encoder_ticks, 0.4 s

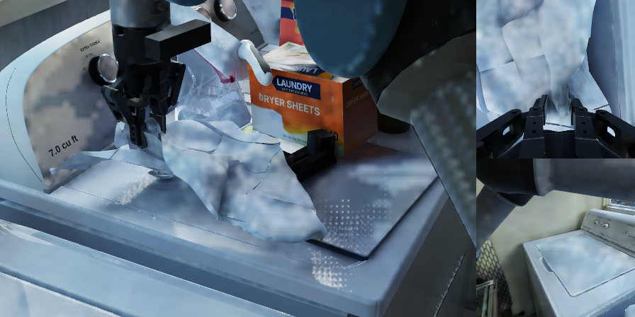R joints -211 -40 51 -101 -90 -201, 764 -303 113, 0 0 -100, 18 98 0, 26. Camera 205 435 567, 43 -76 -48, -87 -49 0
-353,1596,2629,897,1024,-238,26

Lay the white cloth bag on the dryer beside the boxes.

-350,1612,2622,888,1023,-235,16
